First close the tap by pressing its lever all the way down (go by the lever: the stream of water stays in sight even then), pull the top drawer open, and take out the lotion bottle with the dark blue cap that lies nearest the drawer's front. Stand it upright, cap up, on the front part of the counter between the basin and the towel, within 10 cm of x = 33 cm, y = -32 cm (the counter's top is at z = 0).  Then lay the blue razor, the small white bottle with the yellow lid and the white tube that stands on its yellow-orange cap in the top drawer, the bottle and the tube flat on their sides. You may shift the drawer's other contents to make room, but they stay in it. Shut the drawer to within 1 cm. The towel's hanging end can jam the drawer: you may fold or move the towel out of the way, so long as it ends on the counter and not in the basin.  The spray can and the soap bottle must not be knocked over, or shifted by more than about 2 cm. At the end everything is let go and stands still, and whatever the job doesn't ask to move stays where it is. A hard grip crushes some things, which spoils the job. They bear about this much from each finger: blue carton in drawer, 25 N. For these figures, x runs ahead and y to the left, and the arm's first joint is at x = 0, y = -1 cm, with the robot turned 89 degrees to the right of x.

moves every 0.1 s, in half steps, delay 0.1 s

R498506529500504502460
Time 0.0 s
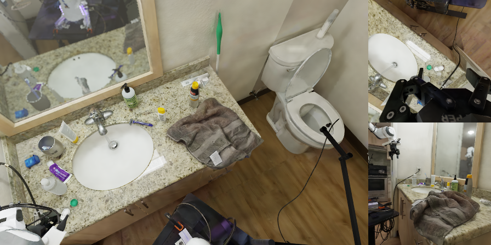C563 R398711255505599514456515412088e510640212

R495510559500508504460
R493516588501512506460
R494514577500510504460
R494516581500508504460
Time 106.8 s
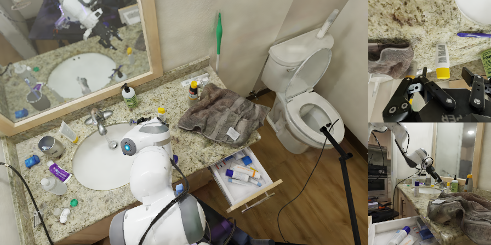C563 R470761385520570568404500529074e487649258

R490518519
R490518517
R490516517
R492516515
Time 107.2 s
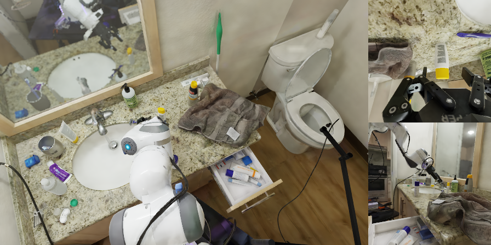C563 R470762387519570568404500527074e486650259

R494512513
R497506506
hold
hold
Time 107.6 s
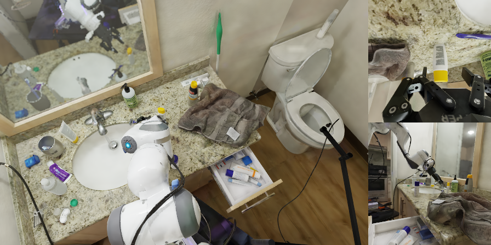C563 R469764389519571568404500527074e484651261

R500496496
R500496496
R500498496
R500498496
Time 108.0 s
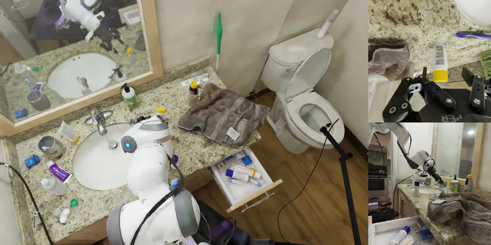C563 R469764389519571568404500527074e484651261

R501498496
R501498496
R501498496
R501498496
R501498496
R501498496
R501498496
R501498496
R501500496
R501500496
R501500496
hold
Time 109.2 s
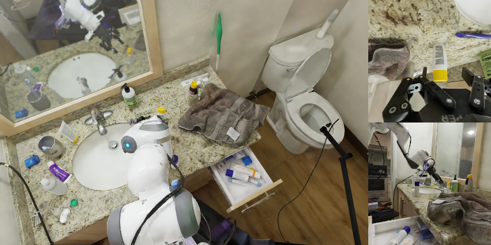C563 R469764388519571568404500527074e484651261

hold
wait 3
R509522521
R515540540
R515542542
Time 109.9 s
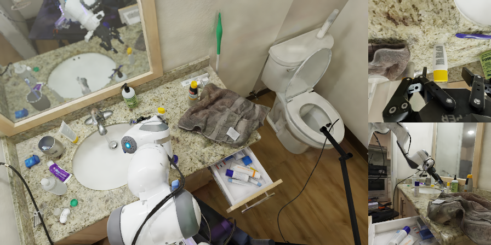C563 R469764388519571568404500527074e484651261

R511552555
R505552560
R501548558
R499546557
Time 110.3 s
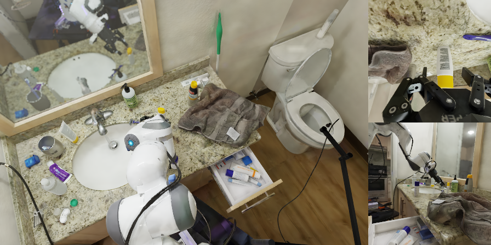C563 R472769392521571567404502528074e482655265

R498540551
R498536547502496504500
R497530541502496504500
R497528537502498504500
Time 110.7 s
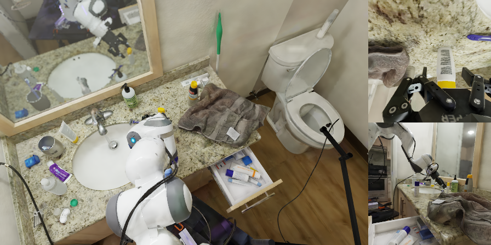C563 R473773396521571567404502528074e480659270

R496528535502498504500
R496528533503498506500
R496530533503498506500
R498526531503496506500
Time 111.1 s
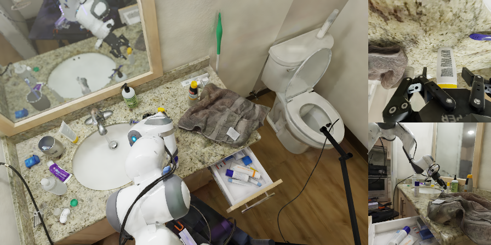C563 R474775398522571567404502529074e479661272

R497522527
R495518523
R494516519
R494516517
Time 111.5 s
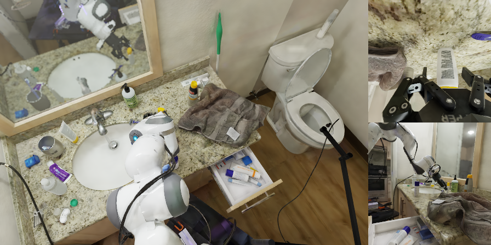C563 R474776400521571568404501528074e478662274

R496514515
R498512512
R499506508
hold
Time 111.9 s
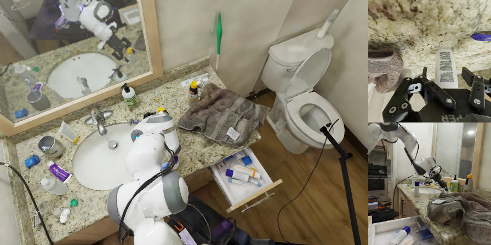C563 R474778402519571568404500527074e478664276

hold
R500496496
R500496496
R500496496
R500496496
R500496496
R500496496
R500496496
R500496496
R500498496
R501498494
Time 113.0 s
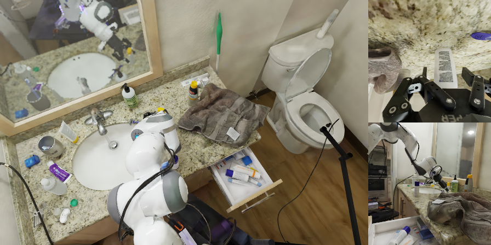C563 R473778403519570569404499527074e478665276

R501500494
R501502494
R501502494
R501502496
hold
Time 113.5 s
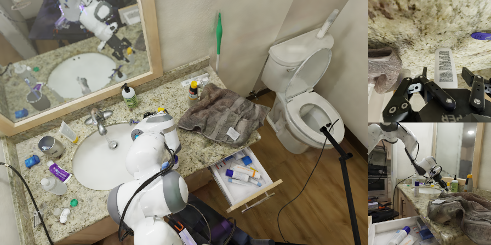C563 R473778402519570569404499527074e478665276

hold
hold
hold
R500500500500500498460
R500500500500500498460
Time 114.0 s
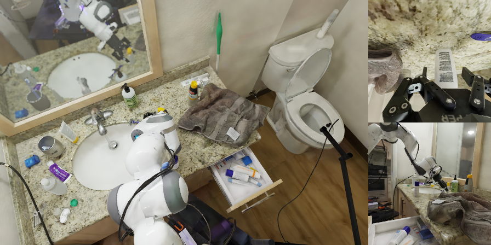C563 R473778402518571568404499527073e478664276

R500500500500500498460
R502500500500502498460
R502500500500502498460
R502498500500502500460
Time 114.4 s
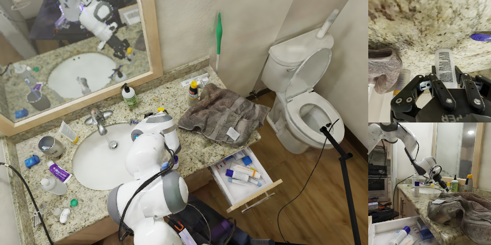C563 R473778402519571568404500527040e478664276

R502500500500502500462
R502500502500500500462
R500500502500500500462
hold
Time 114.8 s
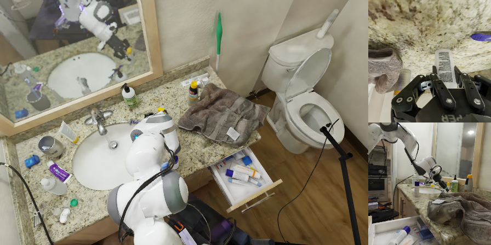C563 R473778402519571568404500527038e478664276

hold
hold
hold
R500468500
R500436500
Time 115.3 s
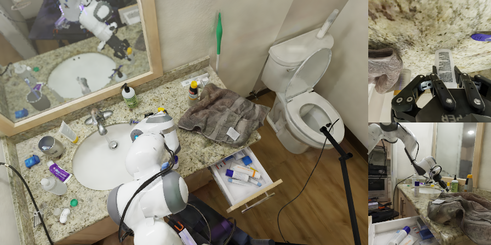C563 R473778402519571568404500527038e479663275

R499400492
R498378480
R495362460
R493356444
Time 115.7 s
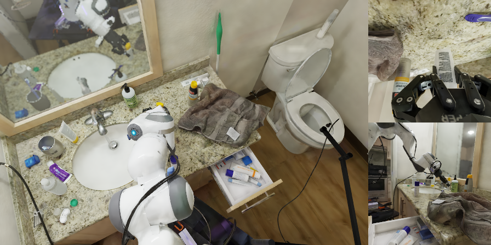C563 R472762402520570569404500527038e483657269

R496398448
R501442460
R505482475
R507504489
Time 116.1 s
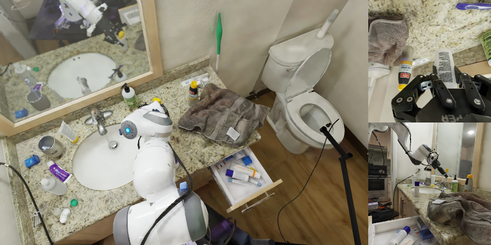C563 R471749397519570569404500527038e489649260

R504508498
R500502504
R499498506
R499496506
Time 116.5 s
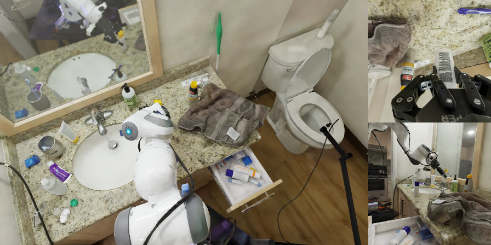C563 R472750395519571568404500527038e490649259

R499496506
R497496506
R497496506
R497496506
R499498506
R499500504
hold
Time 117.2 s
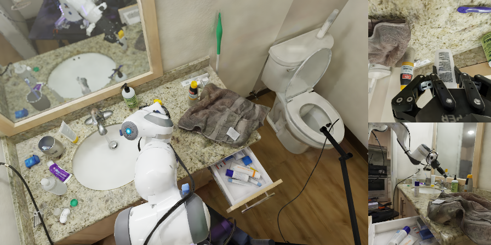C563 R472749396519571568404500527038e490649259

hold
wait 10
R524498481492506503490
R548496462485514506490
R569494443479518509490
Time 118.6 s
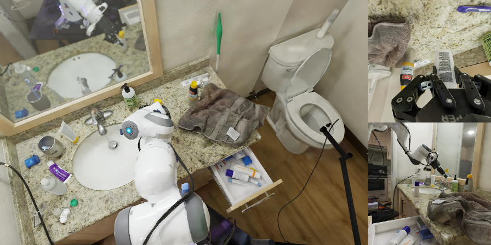C563 R473750396519572566404499529038e490649258

R563492438480514504490
R565488423479514507490
R568490413475516507490
R573490404471518510490
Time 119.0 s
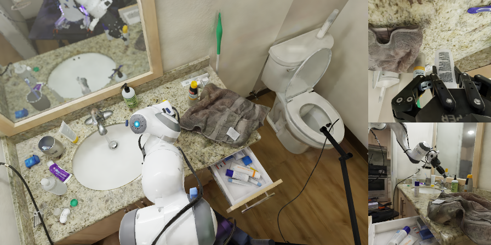C563 R482749392521578559407497537038e494647256

R560492414477514507490
R560492414477512509490
R561494410475514511490
R569496405471516514490
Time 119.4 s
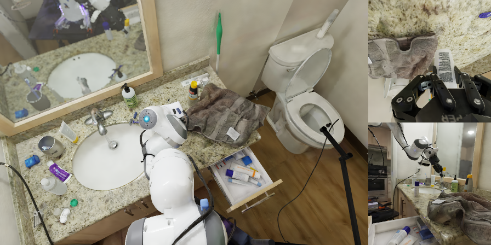C563 R493747384522584550411497545038e498644250

R554496417475512511490
R554494417475512513490
R558496412476514515490
R567496407474516517490
